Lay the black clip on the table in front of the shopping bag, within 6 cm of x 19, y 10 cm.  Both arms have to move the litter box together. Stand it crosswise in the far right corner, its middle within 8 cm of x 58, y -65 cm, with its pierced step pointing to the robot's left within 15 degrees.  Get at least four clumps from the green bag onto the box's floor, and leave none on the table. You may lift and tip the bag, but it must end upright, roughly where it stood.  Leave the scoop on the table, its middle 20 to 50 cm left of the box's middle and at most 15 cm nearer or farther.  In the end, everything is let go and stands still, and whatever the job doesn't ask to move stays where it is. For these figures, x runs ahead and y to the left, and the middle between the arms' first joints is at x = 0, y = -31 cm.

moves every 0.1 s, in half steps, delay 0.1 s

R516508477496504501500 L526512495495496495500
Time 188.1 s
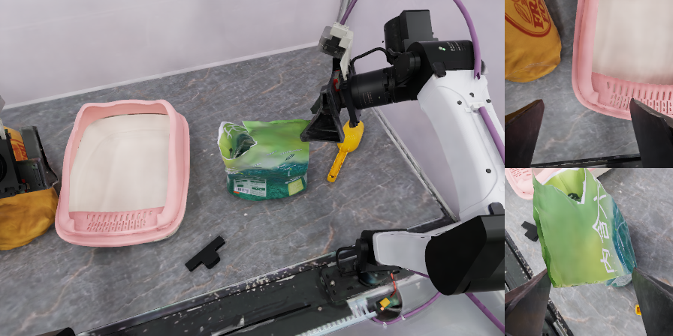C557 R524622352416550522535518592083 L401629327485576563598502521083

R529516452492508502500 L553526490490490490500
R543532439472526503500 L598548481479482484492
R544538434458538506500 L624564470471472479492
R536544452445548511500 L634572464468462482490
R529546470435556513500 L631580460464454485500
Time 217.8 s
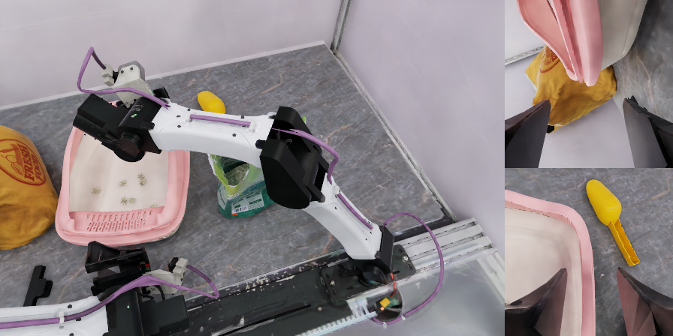C557 R451647377507541591595469507052 L425666304461533586496593463070

L502504500
R502508498 L502504500
R500514498 L502504500
R500516498
R500516498
R500514498
R500514498
R500514498
R500514498
R498512498
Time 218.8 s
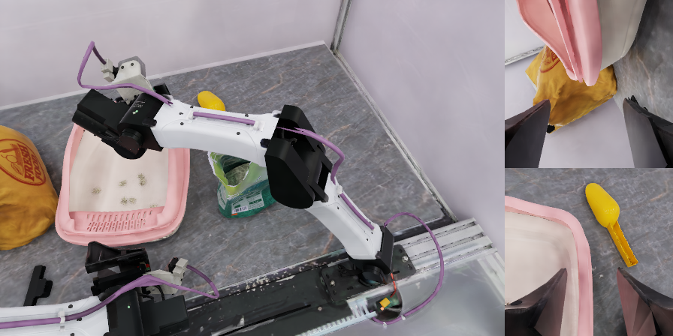C557 R451644377506540591595471506052 L425667304461533586495593463070

R498510498
R498508498
R498508500
R498506500
R498520509 L495506507
R497532517 L493510516
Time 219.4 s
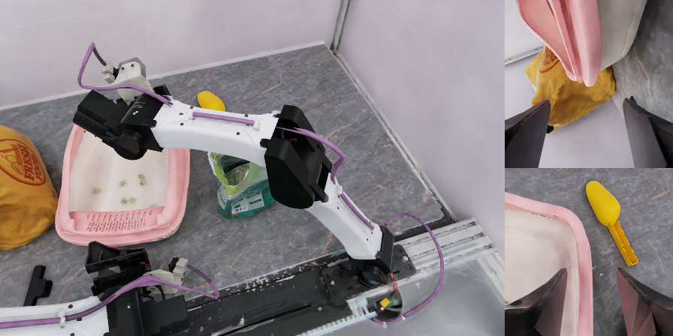C557 R452645377506541591595470507052 L425667304462533586496593463070

R499548529 L487514527
R497554539 L491512536
R494548544 L495508546
R490538543503500506500 L502506553500506500500
R487528537505500507500 L506502554500508500500
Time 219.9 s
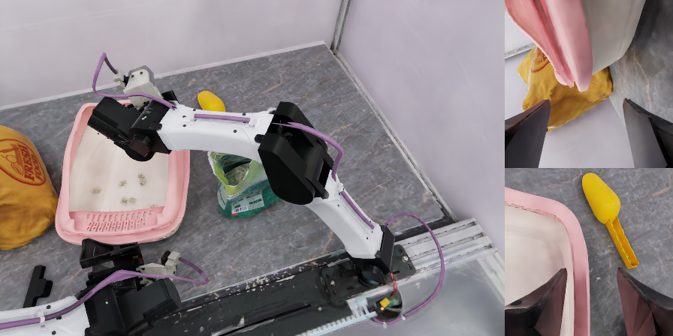C557 R454653381508542590594466507052 L420671307458533584497593462070

R486528531503498506500 L513498555500510498500
R488526523 L515496548502512498500
R487522519 L518492541501512496500
R489514514 L518492529501510496500
R490512510 L518492521502510498500
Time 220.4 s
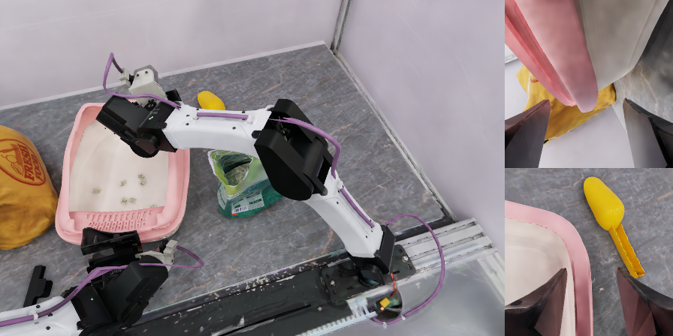C557 R454657386508542591594467507052 L418672313458533585496592462070

R491510506 L515494513502508498500
R491512506 L512496510
R493510505 L510498508
R493510505 L510498508
R493508505 L507498507
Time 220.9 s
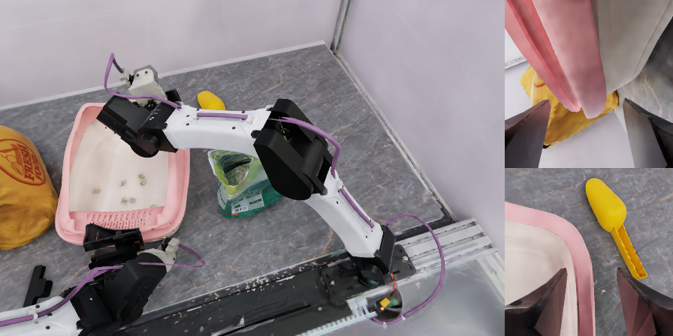C557 R454657386507542591594468507052 L419671315460533586496593462070

R494508503 L505498505
R496504503
hold
R500494500
R500494500
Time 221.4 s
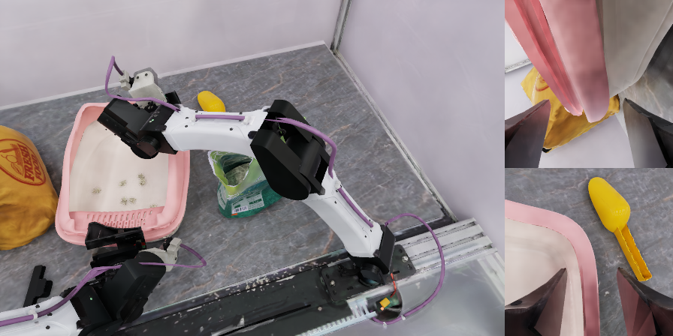C557 R453659387507541591595468507052 L420671316462533586496592462070

R500494500
R500494500
R500494500
R500494500
R500494500
R500494500
R500494500
R500494500
R500494500
R500494500
R500496500
R500494500
R500494500
R500496500500500502460 L498500500500498500460
R500496500500500502460 L498500500500498500460
R500496500500500502460 L500500500500500500460
R502494500502502502486 L500502500498500500468
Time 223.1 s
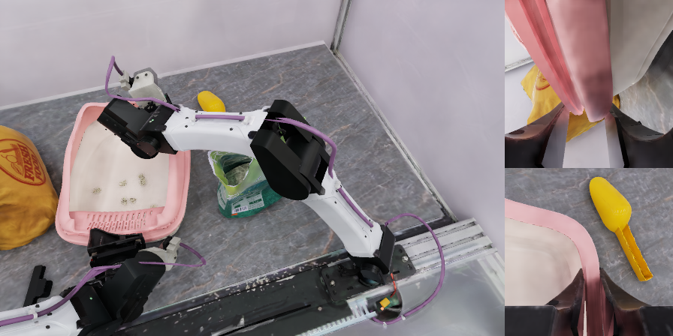C557 R453659387506542591595469508014 L420671316462533586496593463032

R502494502502502502488 L500506498496502501472
R502494502502502502488 L500508498496502501475
R502494500502502502488 L500508498496502501475
R502494502 L500508498496502501475
R507472505 L503486504
R512452510 L503464507
R532418528502508502490 L515430534496508501490
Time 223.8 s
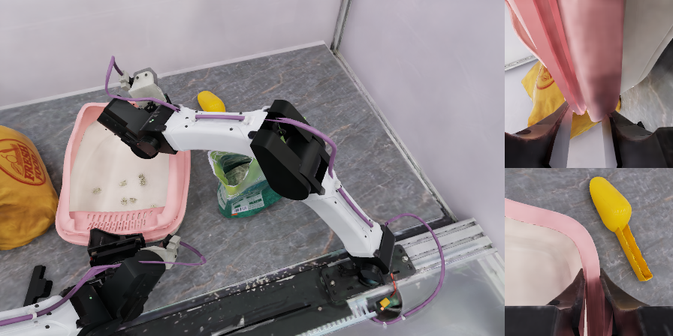C557 R453659387506542591595468508012 L420670316461532586496593463026

R550384547502512502490 L524398559500510502476
R571362570505518505490 L534382589504516501476
R583356580508522509490 L537378605507520505476
R602378582508530511490 L536400621509528506490
R616396583510536510490 L539420635509534506490
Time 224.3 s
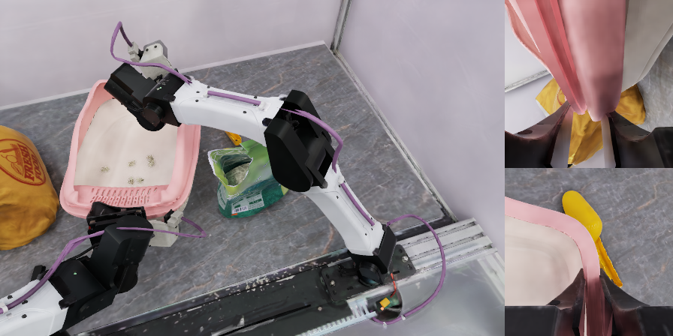C557 R462648396515544589593464502012 L424657327470539587495591458025

R631420576510544510490 L544442644511542504490
R640434569512548510490 L547454646511546504490
R646440557514552509490 L552460643513548504490
R646442551516552511490 L559462643513548506490
R647440545518552509490 L564460642515548503490
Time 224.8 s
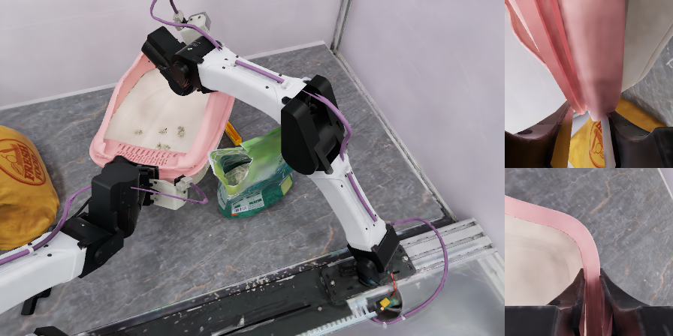C557 R486645409536546581591462481012 L432654352493541591487590459025

R646438541520552510490 L568458642515548503490
R645434533522550508490 L575454636517546503490
R642432529524550508490 L579452633519544502490
R641430525526548507490 L586450630519544502490
R643428521525548505490 L592446627518542500490
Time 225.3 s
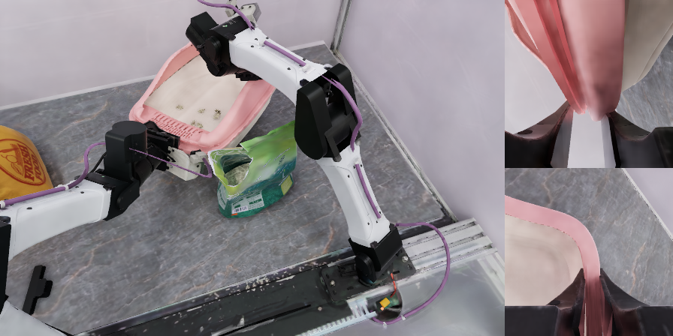C557 R512646416558546567581460457012 L445655377519542589477590462025

R642428515525546505490 L599444619518542500490
R641426511525544505490 L605440612518540500490
R641422503527542505490 L612434603518538500490
R646418496527542503490 L618430595518536499490
R650426483527542501490 L627438585516538499490
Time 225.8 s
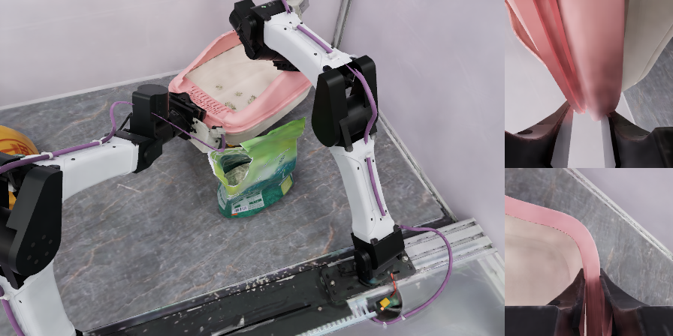C557 R538643419573546551568461438012 L463653398540541582469590470025

R648442475524542499490 L631452578514538497490
R631484470522544498490 L618490575512538498490
R611516472520542498490 L604522575510538498490
R581552476520540498490 L579556572510536498490
R561576480520538498490 L562576569510532498490
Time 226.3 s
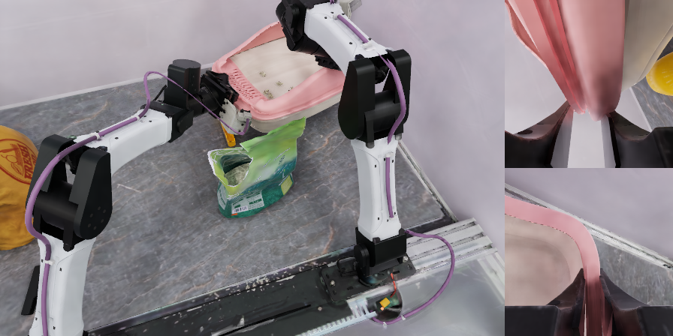C557 R563643415584544532550462422012 L486655413560538570464591480025

R537578491520530496490 L541578555510524498490
R524584497518522497490 L521578545510518500490
R511562504517514495490 L503548528511508502490
R506530509517510495490 L498514521513504504490
R502512510513506493490 L496506509
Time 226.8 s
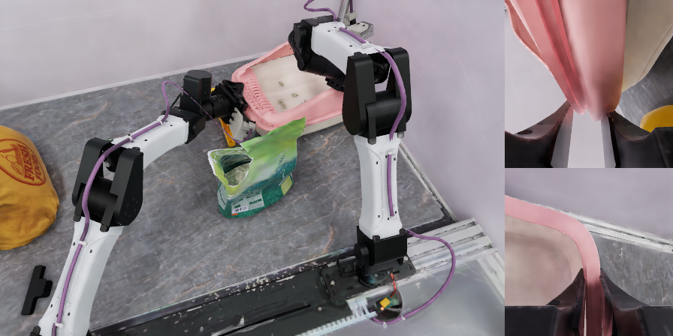C557 R571657411587544521538465414012 L494670421570535562464592488025

R502508510511504494490 L495504507
R502508510511504494490 L495504507
R504508509511504494490 L495504507
R504506509511504494490 L497504507
R504504509509504494490 L497504505
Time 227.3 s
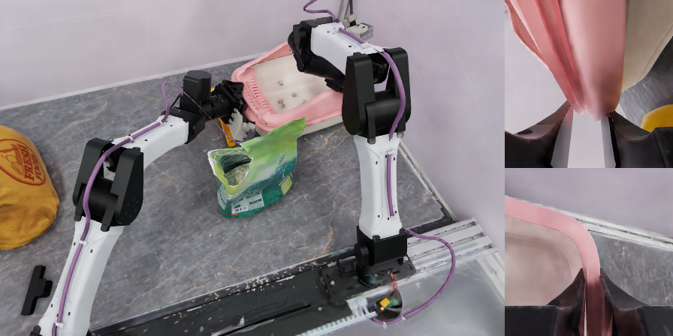C557 R570658411588544521537466414012 L493670421570535562463592490025

R503502507507502495490
R503498507505500495490
R503496506
R503496506
R501496504
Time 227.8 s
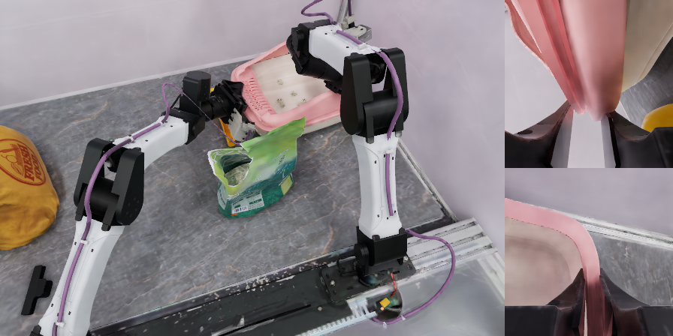C557 R570659412588542521536467413012 L493670422570534563463592491025

R501496504
R501496504
R501496504
R500496502
R502498502
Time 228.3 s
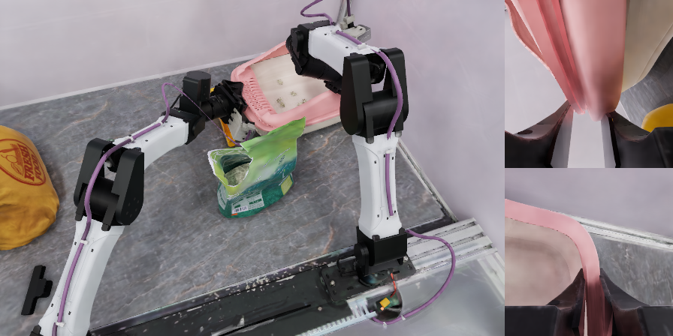C557 R570659412589541521536468412012 L493670422570534563463592491025

hold
hold
hold
hold
hold
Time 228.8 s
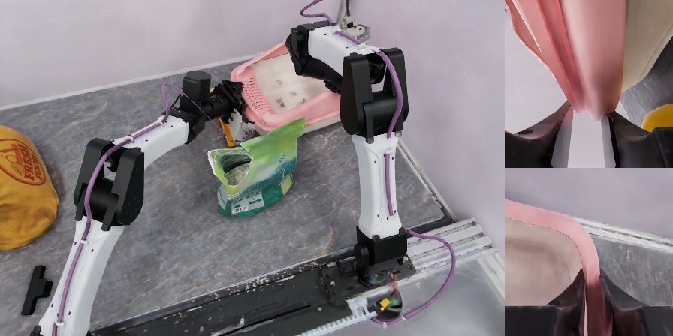C557 R570659413589540522536468413012 L493670422570534563463592491025

R502498498500502502540 L502500498498500498522
R502498498500502502540 L502500498498500498522
R501498494498500502540 L502502498498500498521
R495506485487498505517 L505486503508502498500
R490506482483496505513 L505482503508502500500
R492508479483496505507 L505484503508502500500
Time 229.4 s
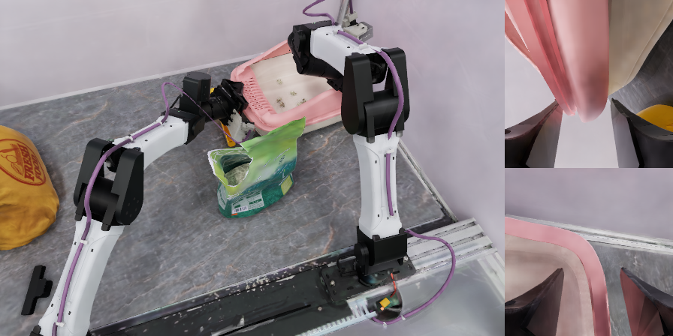C557 R572657415590537523534475409062 L492673421569537562464592486045

R492506481485498505500 L505484503508502500500
R493506485487498505500 L505484503508502500500
R496504489489498504500 L505484503508502500500
R495502495494498503500 L505484503508502500500
R496500499 L505484503508502500500
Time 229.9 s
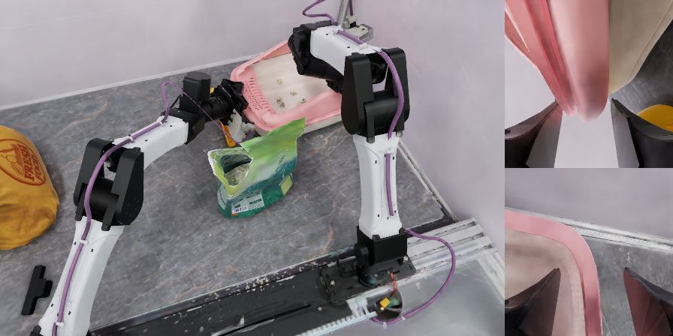C557 R572659413589540521535469411065 L492673421569537562464592486045

R488472502 L495480495508502500500
R480444504 L483476485506502499500
R487410505 L462466463
R496392503 L445448446
R513416493 L443434436
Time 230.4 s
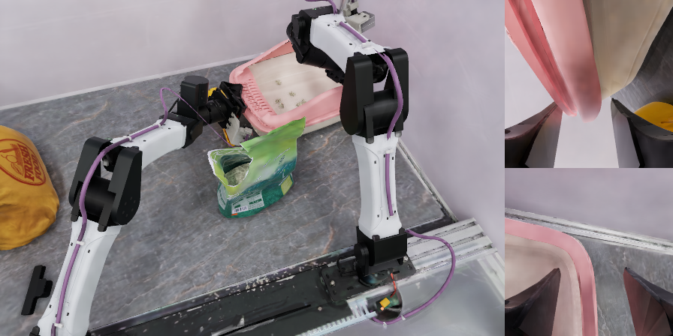C557 R570651414588541522536470412065 L492673419570535562463592489046

R523434491495502497500 L452422440
R521468492493502497500 L468420453508498498500
R515484495495502497500 L486422460510500498500
R512496498 L495438476510500498500
R507498503 L499456486508500498500
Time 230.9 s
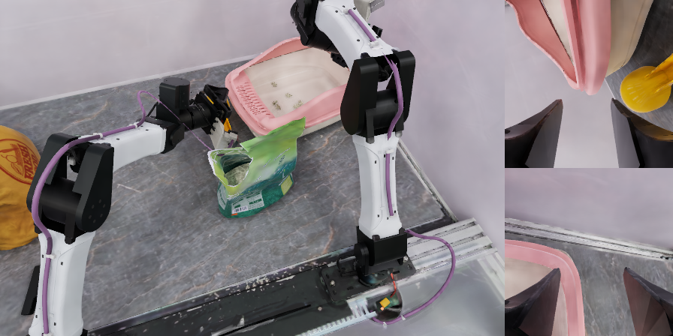C557 R571639413588541523536470412065 L483666408569538561463592486046

R505498505 L502468491506500499500
R505500507 L500476492
R505500507 L501476494
R505502505 L503472493
R503502506 L501472496
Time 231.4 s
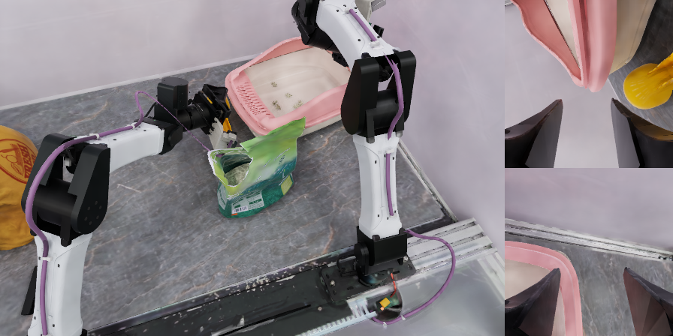C557 R571638412589541522536469412065 L482664407569537562463592487046

R501504506 L504472497
R499504506 L500480500
R499504504 L500496500
R501504504 L498508500
R500506502 L500512500
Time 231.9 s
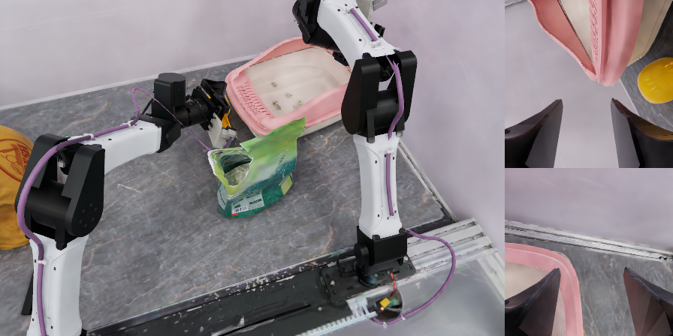C557 R572638413589541522536470411065 L482659407570534563464593490046

R500506502 L500512500
R500506502 L500510500
R500506502 L498510500
R500506502 L498510500
L498510500
L498510500
L498510500
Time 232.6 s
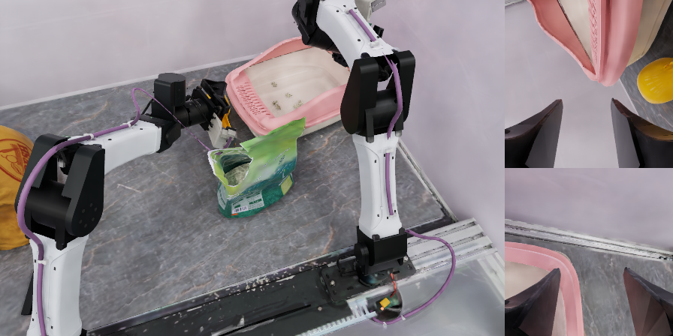C557 R572639413589541522536469412065 L482659407570534563464593490046

L498508500
L500508500
L500508500
L500508500
L500506500
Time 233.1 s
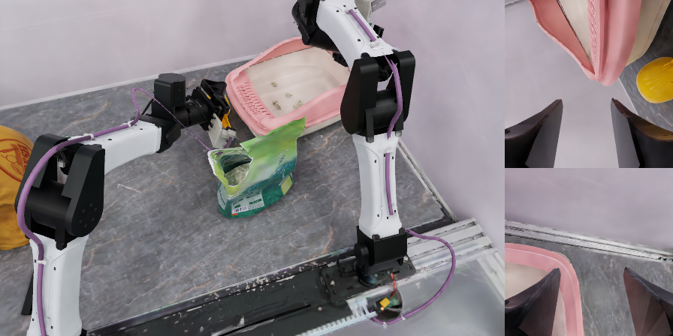C557 R572638413589540522535469412065 L482659407569535563463592489046

L500506500
L500506500
L500506500
L500506500
L500506500
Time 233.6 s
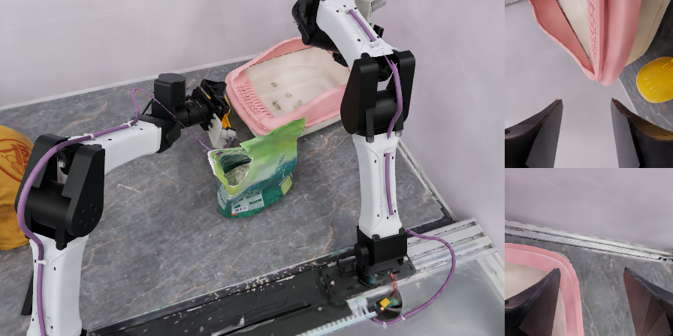C557 R572638413589540522535469412065 L482659407569535563463592489046

L500506500
L500506500
L500506500
L500506500
L500506500
